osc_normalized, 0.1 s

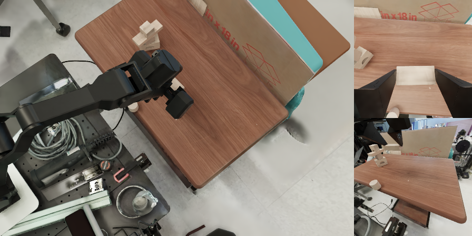R 522 -26 136, 58 8 -81, 14 -99 0, 56. Camera 317 -337 1115, 16 22 -96, 82 -58 0

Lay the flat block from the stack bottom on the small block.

[0.019, 0.044, 0.005, 0.000, 0.000, 0.007, -0.17]
